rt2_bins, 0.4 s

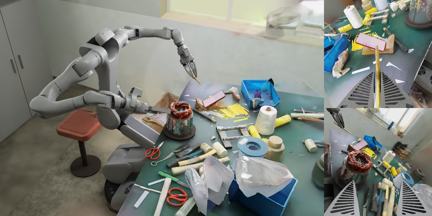R 422 -182 269, 65 60 -46, 75 -43 51, 119. L 425 487 150, 56 -32 -76, -74 -61 -28, 14. Camera 899 -1457 1226, -29 77 -56, 94 35 0

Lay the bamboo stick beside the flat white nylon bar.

0 128 128 128 128 128 128 1 127 109 137 129 122 117 255
